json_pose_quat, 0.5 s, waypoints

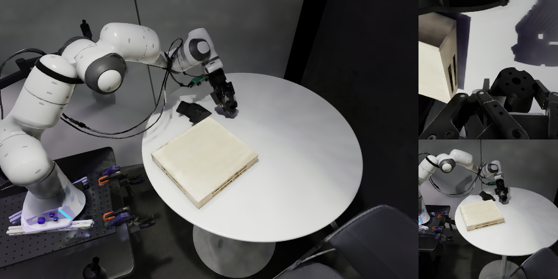R 739 125 61, 21 -61 -77, 81 55 -21, 58. Camera 341 -648 837, 24 61 -75, 93 -36 0
{"arm": {"position": [0.739, 0.125, 0.061], "rotation": [0.242, 0.410, 0.846, -0.242], "gripper": 0.058}}

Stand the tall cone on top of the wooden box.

{"arm": {"position": [0.727, 0.122, 0.079], "rotation": [0.224, 0.405, 0.851, -0.248], "gripper": 0.018}}
